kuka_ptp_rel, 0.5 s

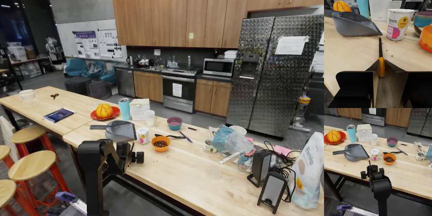R joints 24 112 40 44 -3 -1, 419 195 14, 79 40 -46, 45 -89 -1, 9. Camera -137 -335 660, 80 43 -42, 46 -89 -3

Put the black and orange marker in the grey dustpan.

PTP_REL {A1 -0.04, A2 -4.80, A3 1.21, A4 -6.00, A5 -0.08, A6 0.10}
GRIP(3.1)
